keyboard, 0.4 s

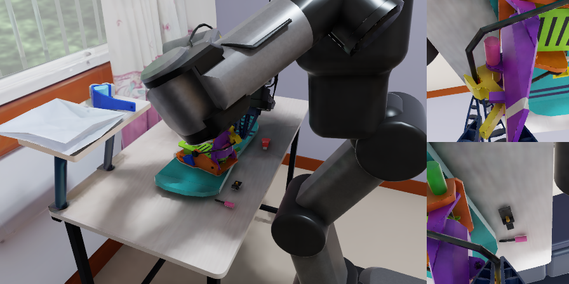R 85 477 874, -21 85 -48, 78 -14 -60, 4. L 50 435 857, 31 86 40, -79 0 61, 24. Camera 601, 0 50 87, 100 0 0

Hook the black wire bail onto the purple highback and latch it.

R> a2 r4 w1 x4 L> x24
